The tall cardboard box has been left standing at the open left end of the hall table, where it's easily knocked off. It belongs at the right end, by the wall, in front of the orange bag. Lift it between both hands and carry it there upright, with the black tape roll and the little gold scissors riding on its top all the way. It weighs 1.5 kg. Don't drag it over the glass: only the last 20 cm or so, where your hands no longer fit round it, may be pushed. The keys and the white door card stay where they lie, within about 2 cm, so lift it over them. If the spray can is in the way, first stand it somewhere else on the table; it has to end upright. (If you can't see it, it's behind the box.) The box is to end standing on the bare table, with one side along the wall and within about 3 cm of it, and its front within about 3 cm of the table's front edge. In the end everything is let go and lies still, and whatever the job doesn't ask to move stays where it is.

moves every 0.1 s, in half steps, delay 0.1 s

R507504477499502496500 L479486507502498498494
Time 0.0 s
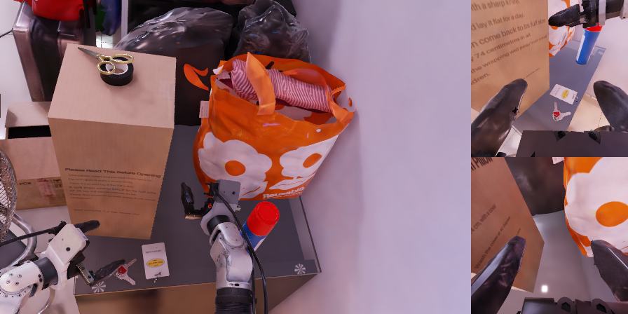C552 R526683360476539589596524515079e540663273 L485683324568536564568501427078e447665249

R517506454499504494500 L459472514502496498494
R527510417496508487500 L428448524505492495481
R531504399498508486500 L408432531505488491484
R539504387497510481500 L394420535508486489476
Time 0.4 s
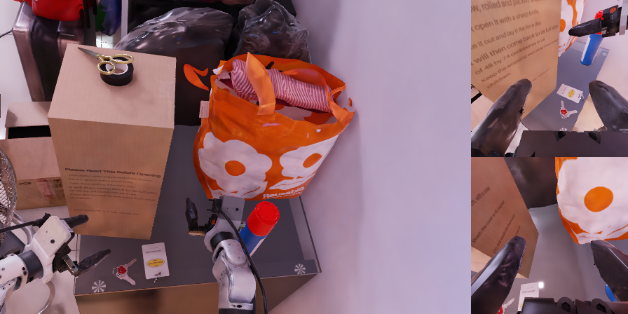C552 R531686350481543588597520511079e542666264 L476678327566535566570502429064e444663250

R541498389501510480500 L385418539508484487483
R560506408499510482500 L383418541508484487475
R577508431499510482500 L385416541508484487483
R600510468500508484500 L406414551508484487484
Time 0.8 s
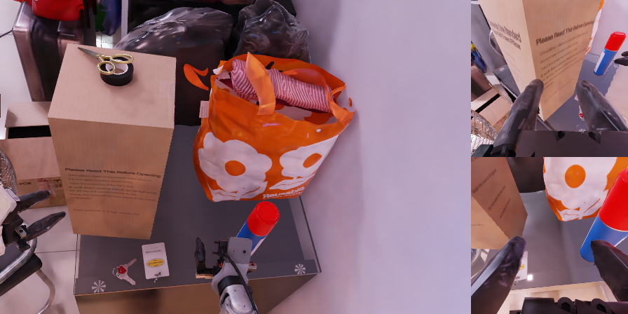C552 R540689331491547588599509505079e545667246 L457664334562529573576502434033e437657256

R617516487498510486500 L424412561508484487491
R611520498498510490500 L454414576506482487495
R596522496495510493500 L471418585506480487500
R559512497498506498500 L487434575504484488500
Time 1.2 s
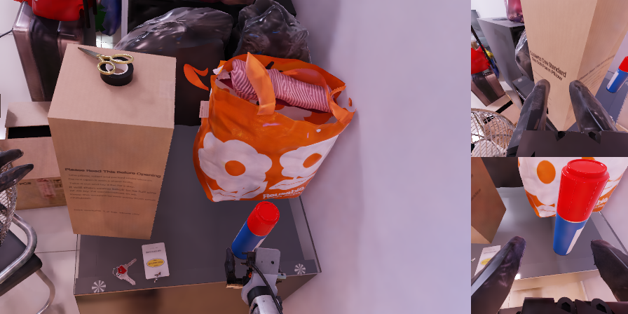C552 R558691329499548588600500501079e551665243 L447645348556518580582501442021e435648267

R531508495 L493450562503486492500
R515504494 L493476535501490496500
R513502494 L496492516
R513502494 L495496503
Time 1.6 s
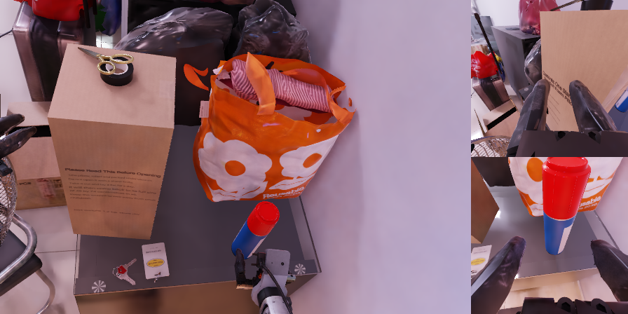C552 R561692329500548588600500500079e553664244 L446641355552516584585498447021e437643274

R513502494 L498492502
R509502495 L498492502
R507502497 L498492502
R502502498 L498492502
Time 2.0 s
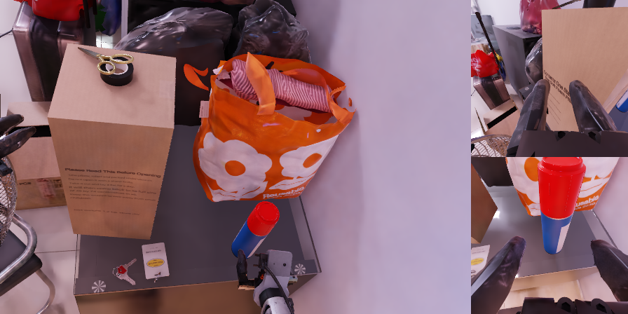C552 R562692329501548588600500499079e553664244 L446641355552516584585498448021e437643274

L500492502
L498494502
hold
hold
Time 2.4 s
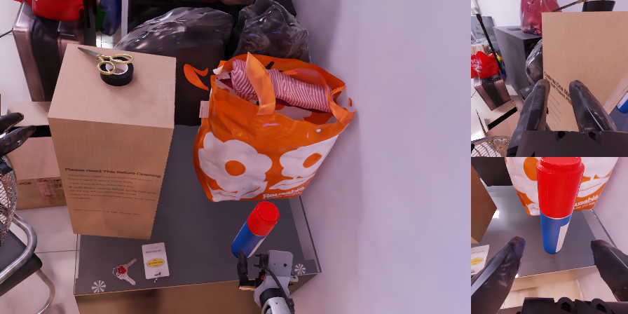C552 R562692328501548588600500499079e553664244 L446640356552516584585498448021e437643275

hold
hold
R500506514
R500512530
R502520555
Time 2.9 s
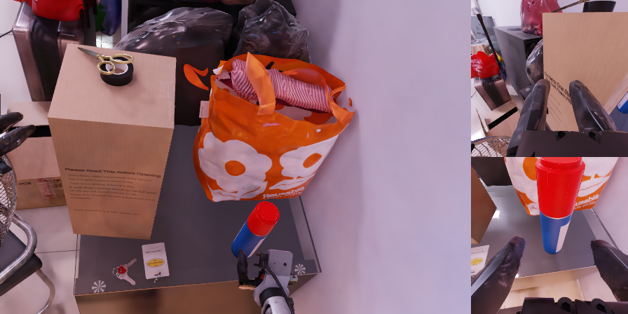C552 R562693330501548588600501499079e553664246 L446640356552516584585498448021e437642275

R502524569
R504528567
R501530561
R501522547
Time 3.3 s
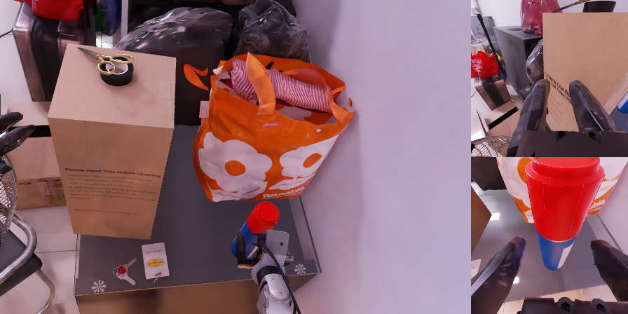C552 R562696342501548588600502498079e552664256 L446640356552516584585498448021e437642275

R501516535
R499506518499498496460
R499500510501498496460
R497496506500498498460
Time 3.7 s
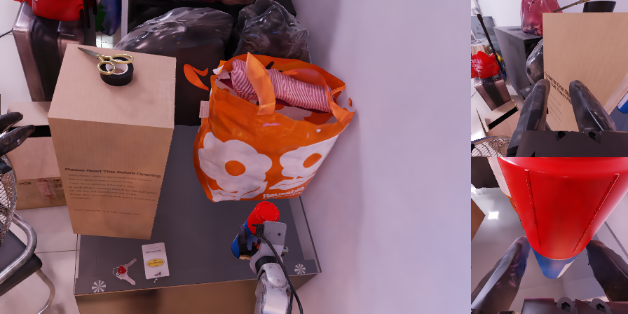C552 R562699346501549587600501498062e552664263 L446640356552516584585498448021e437642275

R499494506502498498460
R499494506500498498460
R499494506502498498460
R491470503
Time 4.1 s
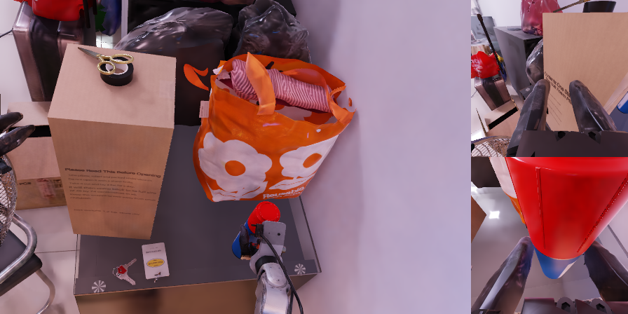C552 R562699346500549587600501499058e552664263 L445640356552516584585498448021e437642275

R486444500
R482422499
R477406507508498501490
R485430508508500501490
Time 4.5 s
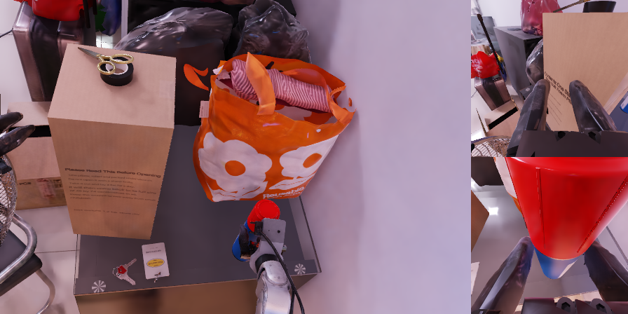C552 R560691345500552586600500500058e553664261 L445640356552516584585498448021e437642275

R495458505506500499490
R499478508506500501490
R499480508508500501490
R501480510508500501490
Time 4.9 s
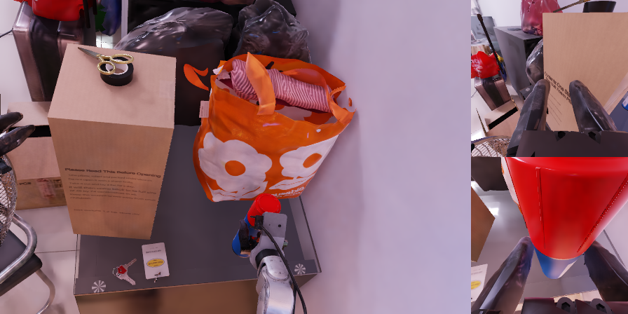C552 R559689345501552585600500499058e553663261 L445640356552516584585498448021e437642275

R501480510508500501490
R499484508506500501490
R499486506
R499490504
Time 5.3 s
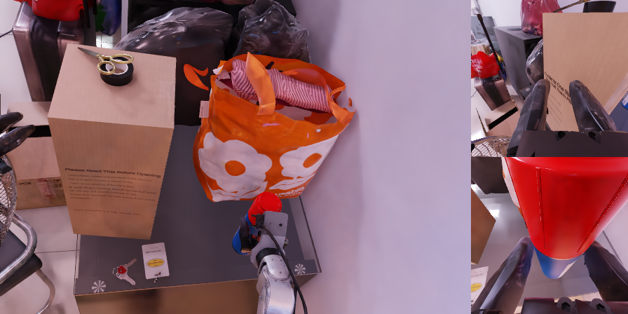C552 R559687345501551586600500499058e553663261 L445640356552516584585498448021e437642275

R500496502
hold
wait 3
R477498491500492500490
R452496481500484500490
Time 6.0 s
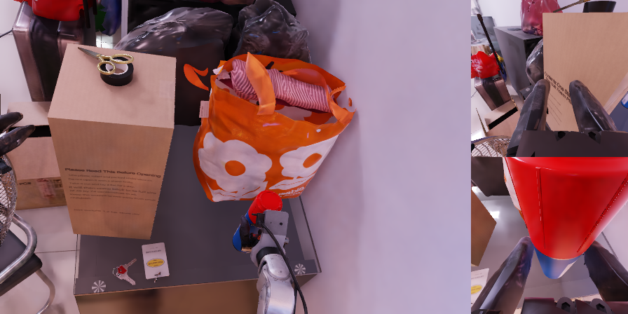C552 R559686345501549587600500499058e553664260 L445640356552516584585498448021e437642275

R410494464500470500490
R378496453498460502490
R358494449500454502490
R352494452500452502490
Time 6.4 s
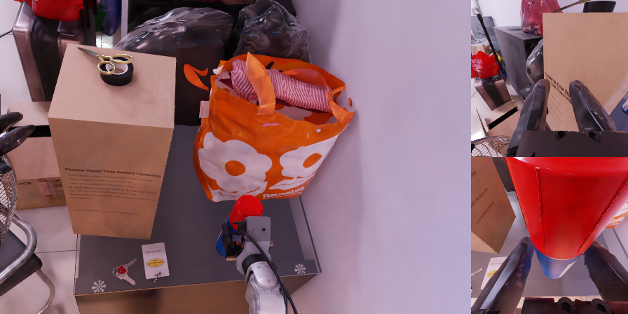C552 R545685340487549586599499515058e552664257 L445640356552516584585498448021e437642275

R345500455500448502490
R345506457498446500490
R347510457496446497490
R344508459498446500490
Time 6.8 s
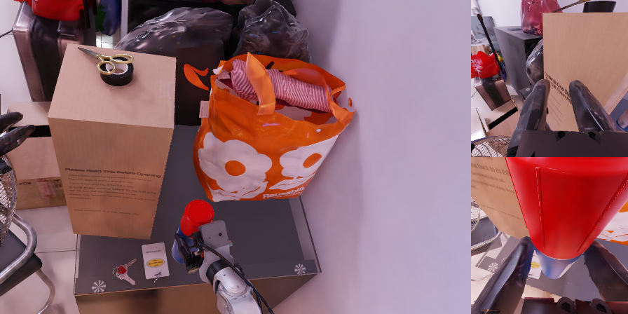C552 R520683333461548579590500544058e551665256 L445640356552516584585498448021e437642275

R345510457496446499490
R347514457496446499490
R357516458496452499490
R365520458496460499490
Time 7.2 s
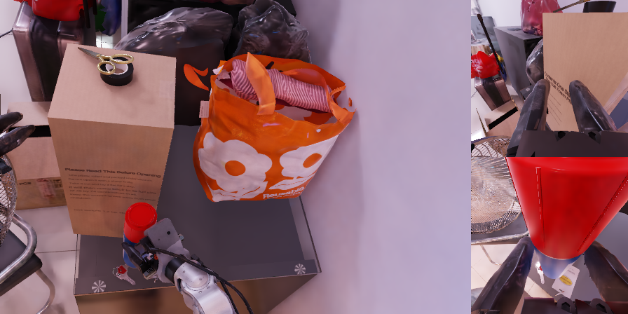C552 R494683328439548563571499570058e546665262 L445640356552516584585498448021e437642275

R392530466496474499490
R409536470498482500490
R444548482498492498490
R463556488
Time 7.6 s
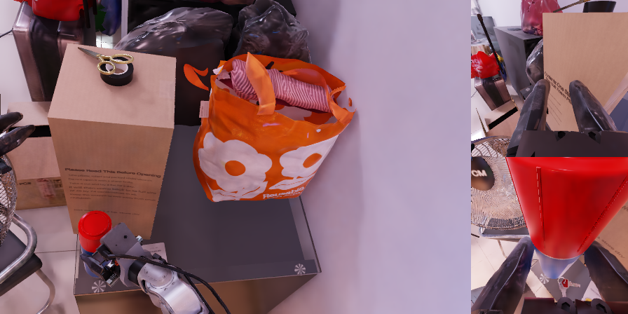C552 R477688323430549552560501580058e540666267 L445640356552516584585498448021e437642275

R477554491
R483546491
R485532490
R485522490
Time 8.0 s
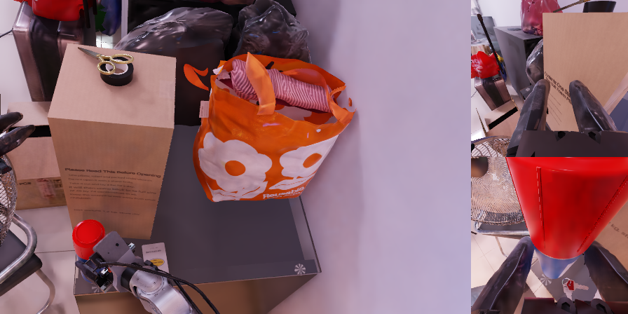C552 R475697323431550552560500580058e538666266 L445640356552516584585498448021e437642275

R487510494
R490502497
R490500497500496502523
R491500495500498502523
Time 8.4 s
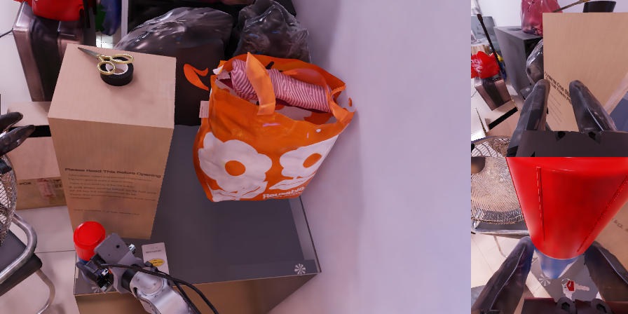C552 R475699324430549552560499580059e537666266 L445640356552516584585498448021e437642275

R489502492498498502519
R494514487494498499500
R494514487492498499500
R494514487492498497500
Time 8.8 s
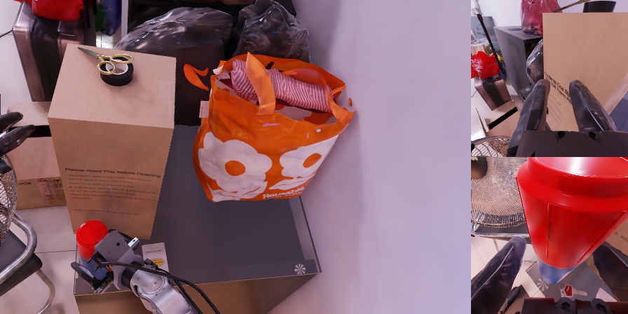C552 R474697325429547553559498581078e537666267 L445640356552516584585498448021e437642275

R498514490494500497500
R497510491
R497504493
R499502496
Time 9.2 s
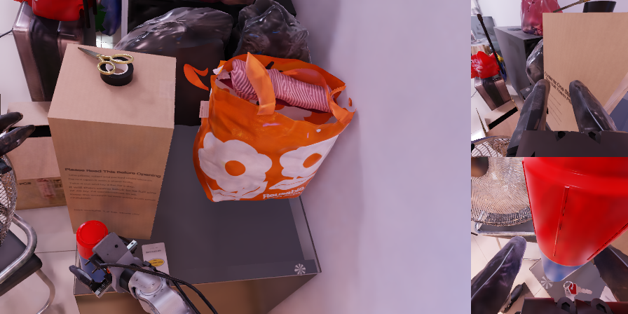C552 R474698323429549551559500581078e537666266 L445640356552516584585498448021e437642275

hold
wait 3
R516492490
R532486478
R552466473502502502500
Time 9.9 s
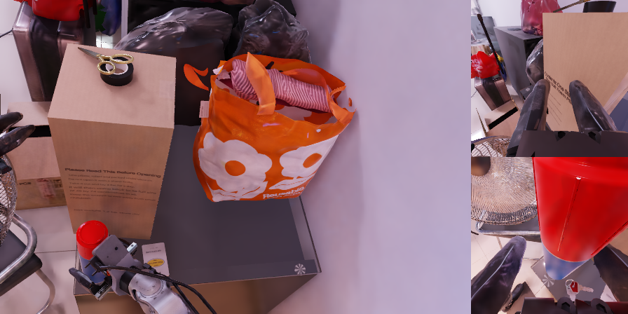C552 R475698322430549551559500581078e538666265 L445640356552516584585498448021e437642275

R566454476504504503500
R581430502507512507493
R587418525509518509493
R595406555510524514487
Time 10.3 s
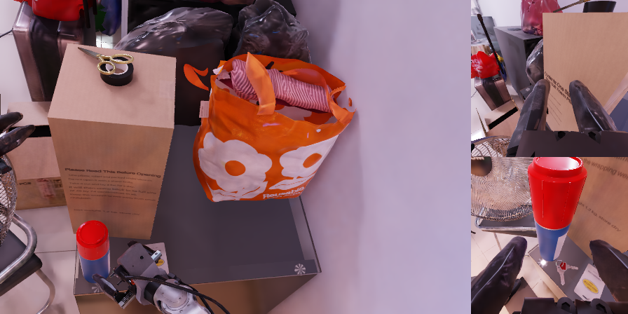C552 R488691319432548556562498578075e547666259 L445640356552516584585498448021e437642275

R603404570512528514490
R606404576512532514486
R610402579514534512490
R603404582514534512486
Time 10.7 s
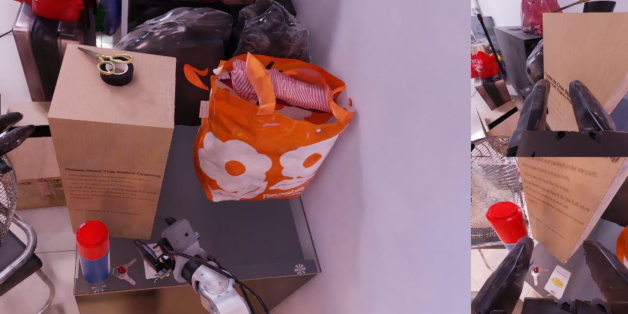C552 R505675331439538569574497567058e553664260 L445640356552516584585498448021e437642275

R597406585512534512491
R575406596512534512495
R557412604510536512500
R538416611510536514500
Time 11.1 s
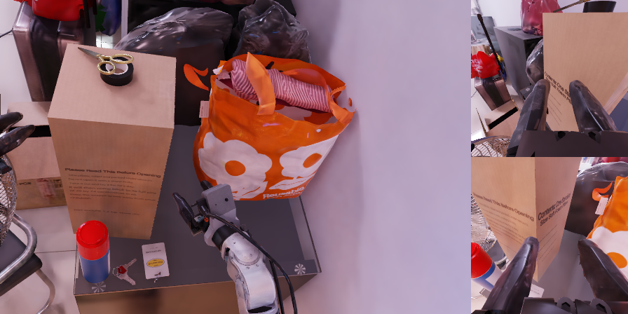C552 R518657347451526583585496552048e553660270 L445640356552516584585498448021e437642275

R526422611510536514500
R522440594507532509500
R521452578505526505500
R518476545504516503500
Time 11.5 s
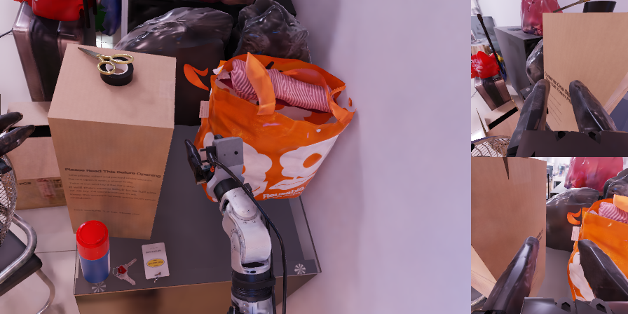C552 R520642366466517593594500534048e545655284 L445640356552516584585498448021e437642275

R515490522502508502500
R511496508
R509494505
R508492503
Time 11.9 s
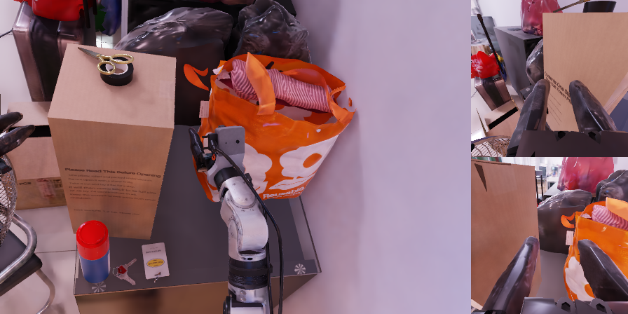C552 R521642368469517593595501531048e544653286 L445640356552516584585498448021e437642275

R508490503
R506492503
R504494503
R502496502
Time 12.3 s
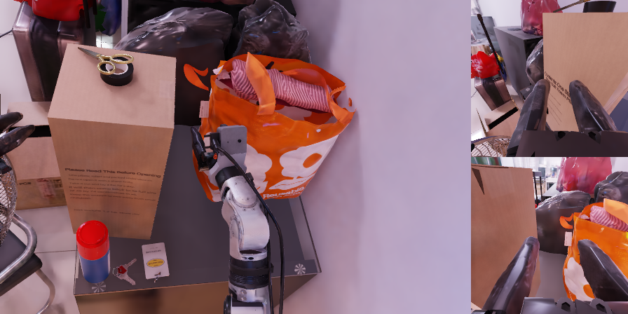C552 R521641368470517594595501531048e544652287 L445640356552516584585498448021e437642275

hold
hold
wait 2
R488500512 L510500514
R478500523 L518500527
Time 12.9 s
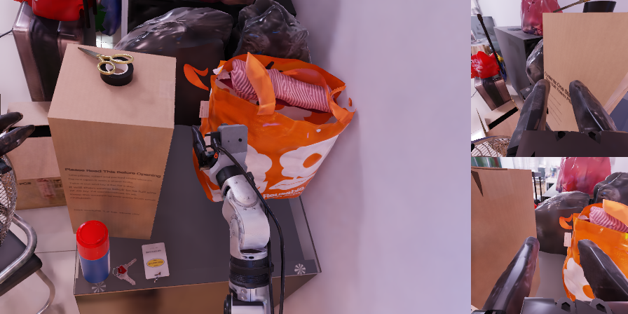C552 R522641369470516594595501531048e543652287 L446640356552515584585498448021e437642275

R460504540 L532504545
R446508551 L538510554
R440510548 L547514553
R441514540496498497500 L546520545
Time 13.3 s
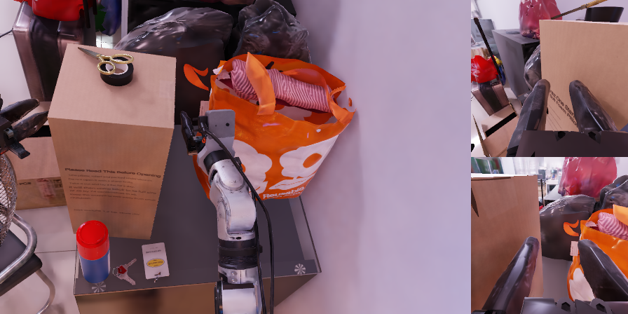C552 R513639377469515594595502531048e538647292 L452638365552514584585499448021e442637281

R442512520498494498500 L548518527
R447508506498494500500 L547512513498504502500
R439500491500486502500 L561502501500514498500
R426496483499480504500 L571498496501520496500
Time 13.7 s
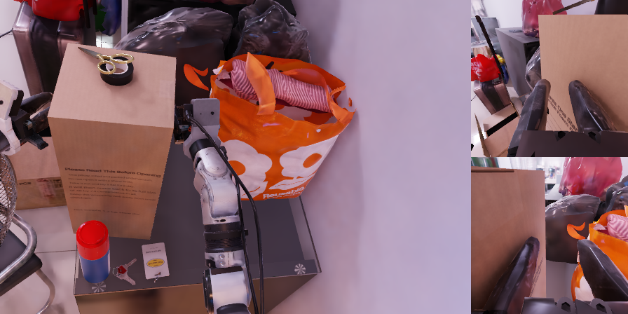C552 R510641381472516595596501528046e534644294 L455639369548515586587499452020e445634284

R418490478501474506500 L578492493503524496500
R407484474503470509500 L588486491503528494500
R405470474507468509500 L591472489507530495500
R401456473511468510500 L595458490511532494500
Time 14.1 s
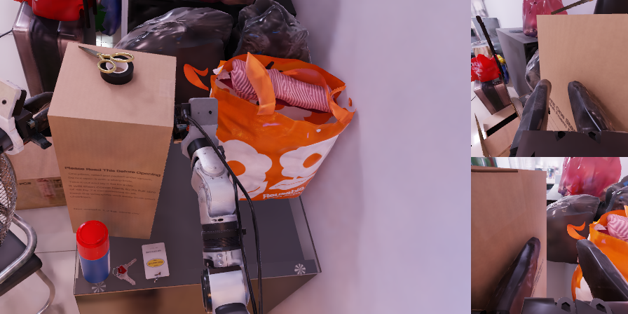C552 R509641381473516595596501527044e533644294 L455639369548515587588499452018e446634285

R403434471511468510500 L593436488513532494500
R403410471512468512500 L593412488517532492500
R403388469514466512500 L593388486519534493500
R405392472518466515500 L593392486521534493500
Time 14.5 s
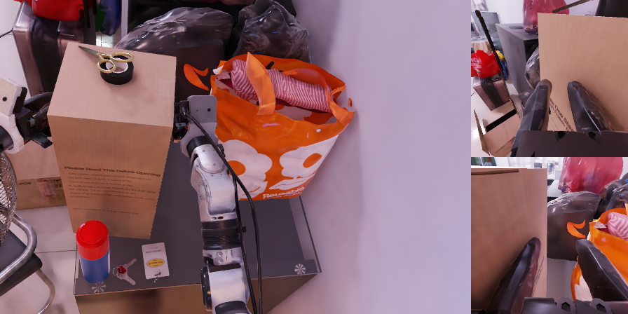C552 R509640381474520594596501527044e533642295 L455638369547518587588496453017e446633285

R401378469520464515500 L597380484523536493500
R402388467518464515500 L596386482521536493500
R402390467516464513500 L596386480521536493500
R402408467516464513500 L596408480519536493500
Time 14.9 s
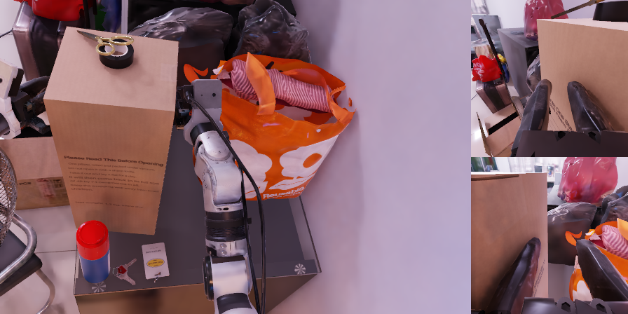C552 R509630381473518595596501527043e533638297 L455629370547517587588497453017e445629286

R402428467514464512500 L596426480519536493500
R404438467514466514500 L596436482519536493500
R404440467516466515500 L596436482521536493500
R403438469516466515500 L596436482521536495500
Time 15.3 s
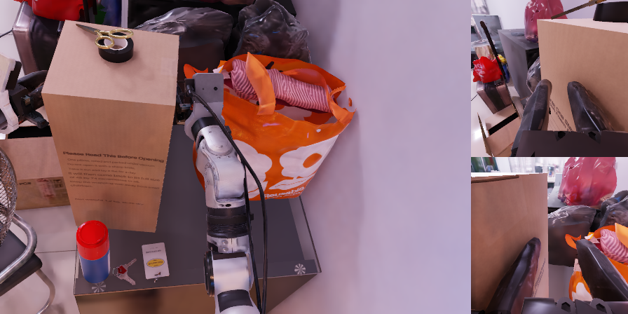C552 R509628381473519594596501527043e533636298 L455627370546518587588497453017e445627286

R401436469518464513500 L596434482521536495500
R401436469516464513500 L596434482521536493500
R402436467516464513500 L596434482521536493500
R402436467516464513500 L594434482521536493500
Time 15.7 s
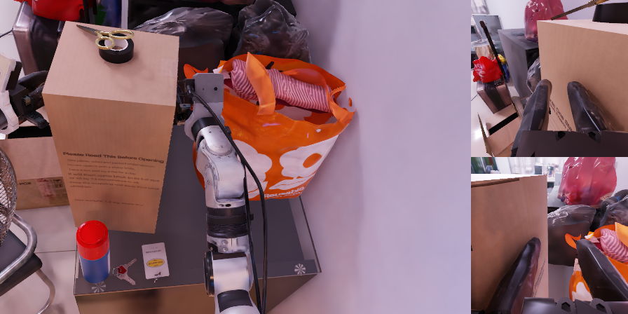C552 R509628381473519594596501527043e533636298 L455627370546518587588497453017e445627286

R402434467518464513500 L596434482521536493500
R402434467518464513500 L596434482521536493500
R402434467518464513500 L596432482521536493500
R402434467518464513500 L596432482521536493500
R404436467518464513500 L598434480521538493500
R404436467518464513500 L604432479521538493500
R414436465518462513500 L615432475521542493500
R424436464516462513500 L628432471521544493500
R443438463516462513500 L645436465521548493500
R457440463516462515500 L658440459520550491500
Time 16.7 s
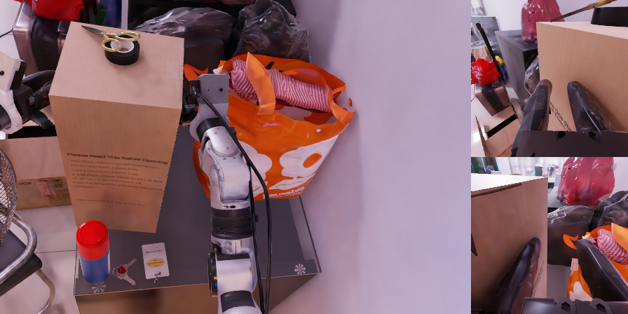C552 R512627380473518594596500528043e535637298 L458626369549517586587498451017e446628286

R471438461518462515500 L671442451518552490500
R476440460518462515500 L674440443518552490500
R481438451518462513500 L676442429517554492500
R480440442518460513500 L672444416517556492500
